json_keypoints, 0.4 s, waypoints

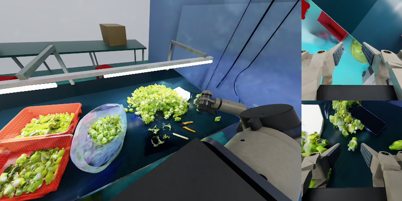R 384 -740 83, 21 -55 -81, -94 -34 -1, 46. L 363 784 168, 12 23 -96, 53 -84 -14, 42. Base. Head -31 43. Camera 113 -29 678, 61 -42 -67, -52 -85 5
{"right": {"points": [359.6, -674.3, 180.4, 415.4, -728.6, 83.3, 353.1, -750.9, 82.5]}, "left": {"points": [348.7, 755.6, 283.9, 379.7, 757.5, 163.9, 346.7, 809.7, 172.4]}, "base": [0.0, 0.0, 0.000], "head": [-0.547, 0.750]}

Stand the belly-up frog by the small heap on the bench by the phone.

{"right": {"points": [357.1, -674.2, 166.4, 413.4, -728.3, 69.3, 350.1, -751.0, 68.6]}, "left": {"points": [348.8, 755.9, 283.5, 380.2, 757.2, 163.5, 347.2, 810.1, 172.0]}, "base": [-0.1, 0.0, -0.002], "head": [-0.545, 0.748]}
